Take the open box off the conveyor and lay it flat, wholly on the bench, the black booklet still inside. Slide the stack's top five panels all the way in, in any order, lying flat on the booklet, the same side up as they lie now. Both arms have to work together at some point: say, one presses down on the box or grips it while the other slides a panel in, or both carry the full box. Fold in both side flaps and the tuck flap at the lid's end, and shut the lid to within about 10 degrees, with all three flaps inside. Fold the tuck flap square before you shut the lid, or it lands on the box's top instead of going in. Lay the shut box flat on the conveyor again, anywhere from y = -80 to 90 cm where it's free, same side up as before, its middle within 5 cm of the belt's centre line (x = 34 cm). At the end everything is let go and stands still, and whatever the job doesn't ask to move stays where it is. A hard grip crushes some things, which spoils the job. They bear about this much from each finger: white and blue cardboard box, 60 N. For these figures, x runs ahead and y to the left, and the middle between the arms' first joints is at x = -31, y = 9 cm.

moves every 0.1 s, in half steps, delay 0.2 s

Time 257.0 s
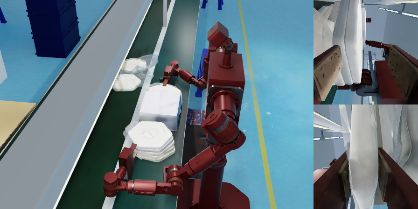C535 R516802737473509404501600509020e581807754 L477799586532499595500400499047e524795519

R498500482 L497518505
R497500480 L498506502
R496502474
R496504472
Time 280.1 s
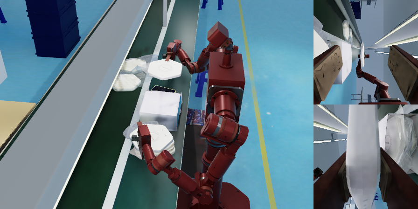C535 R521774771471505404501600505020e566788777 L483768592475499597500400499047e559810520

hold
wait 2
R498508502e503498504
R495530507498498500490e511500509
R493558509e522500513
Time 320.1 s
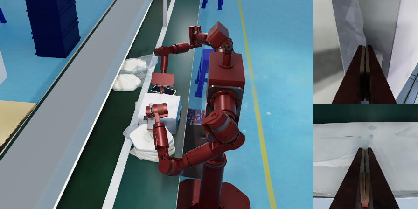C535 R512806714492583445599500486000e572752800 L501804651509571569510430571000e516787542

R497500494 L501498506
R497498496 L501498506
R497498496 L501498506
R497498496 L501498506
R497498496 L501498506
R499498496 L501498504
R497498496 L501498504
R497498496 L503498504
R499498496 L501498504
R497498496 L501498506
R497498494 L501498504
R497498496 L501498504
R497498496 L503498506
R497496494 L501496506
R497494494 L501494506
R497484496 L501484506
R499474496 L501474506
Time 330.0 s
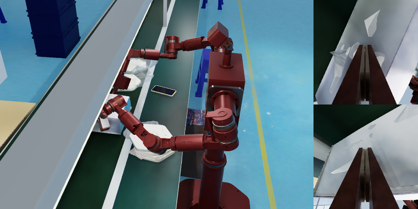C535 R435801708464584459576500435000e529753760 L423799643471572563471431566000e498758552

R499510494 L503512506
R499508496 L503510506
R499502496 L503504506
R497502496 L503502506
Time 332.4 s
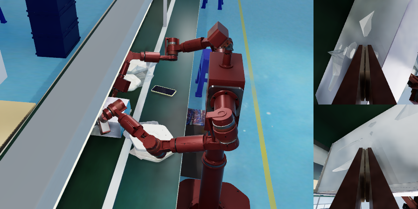C535 R435807708464583457576500435000e530756759 L423804643471571564471430565000e498759549

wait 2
R506498511 L500498488
R511498523 L501498476
R514498524500502500500 L500498474
R514498524 L500498472
R514498526 L500498472
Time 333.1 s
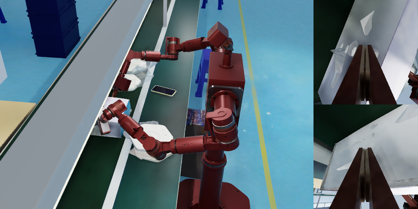C535 R436805711463582457576501435000e531756762 L424803641472570565472429565000e498760547

R512498525 L500498474500502500500
R511500521500502500500 L501498478
R512498516500502500540 L503498481500500500540
R512496514500502500540 L508496483500500500540
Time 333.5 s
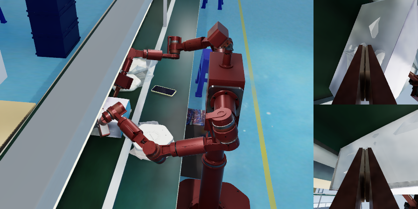C535 R438805716462582457576501435000e534756766 L424803636472570565473429565000e498761541

R512494512500500500540 L508496483498500500540
R512496512500500500534 L506496485498500500534
R510496511500500500517 L506498487500500500517
R510498511 L504498487
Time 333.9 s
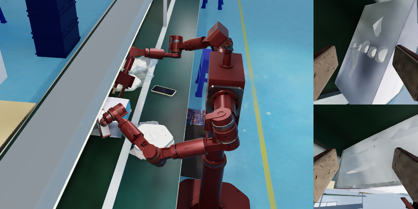C535 R441804719462582457575501434064e536757770 L426801632473571565473429565064e498762537

R507498509 L504498487
R507498509 L505498489
R507498507 L503498492
R507498505 L503498492
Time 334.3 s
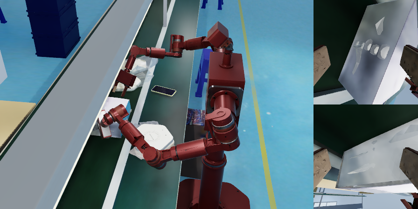C535 R443803721462582457575501434074e538757772 L427801630473570565473429565074e499763534

R505498505 L503498492
R505498505 L501498494
R505498505 L501498494
R505498505 L503498494
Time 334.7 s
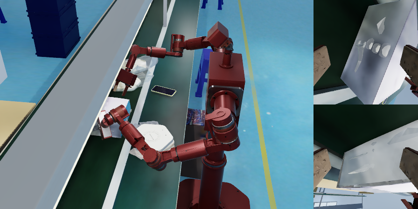C535 R444803722462582457575501434074e539757774 L428800628473570565473429565074e499764532

R505500503 L501500494
R505500503 L501500496
R503498504 L501500496
R503498504 L501498496
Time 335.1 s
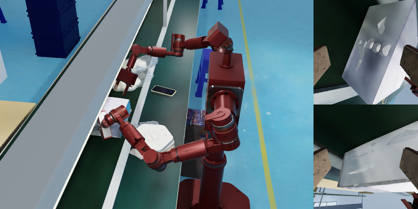C535 R445802723462582457575501434074e540757775 L428800627473570565473429565074e499764531

R505500503 L501498496
R505500503 L501500496
R503498504 L501500496
R503498504 L501500494
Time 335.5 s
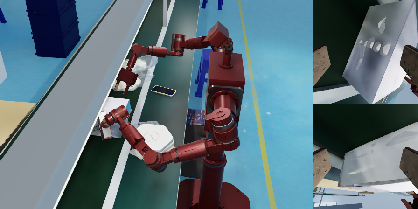C535 R446802724462582457575501434074e540756775 L429800627473570565473429565074e499764531

R505500503 L501500494
R503500504 L501498496
R502498502 L501498496
hold
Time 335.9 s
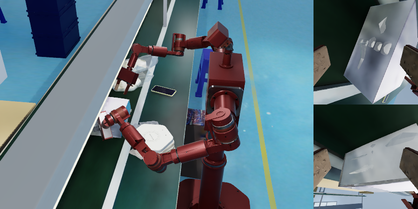C535 R446802725462582457575501434074e541756776 L429800626473570565473429565074e499764530

hold
hold
hold
hold
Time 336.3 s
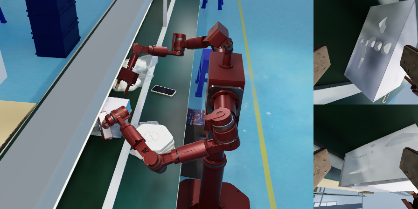C535 R446802725462582457575501434074e541756776 L429799625473570565473429565074e499764529

hold
hold
hold
hold
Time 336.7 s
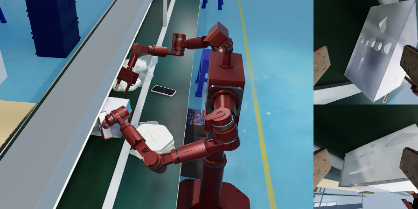C535 R446802725462582457575501434074e541756776 L429799625473571565473429565074e499764529

hold
hold
hold
hold
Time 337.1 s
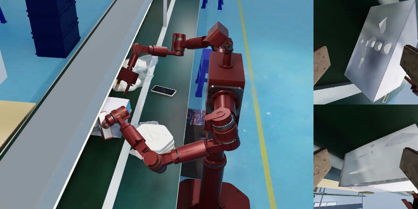C535 R446802725462582457575501434074e541756776 L429799625473571565473429565074e499764529

hold
hold
hold
hold
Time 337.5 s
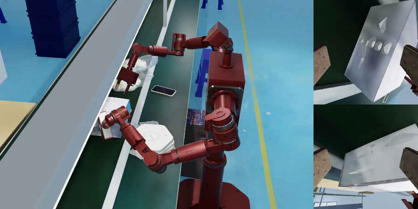C535 R446802725462582457575501434074e541756776 L429799625473571565473429565074e499764529

done
